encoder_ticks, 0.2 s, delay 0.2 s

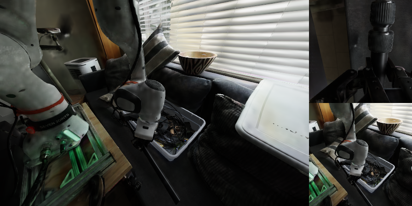R joints -19 35 -15 -151 27 170 38, 215 -228 -111, -23 9 -97, 96 -12 -24, 25. Camera 101 -474 369, 52 60 -61, 72 -69 -6
1826,2442,1879,332,2358,3977,2475,25

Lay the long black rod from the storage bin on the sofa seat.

1814,2429,1862,315,2336,3985,2437,0
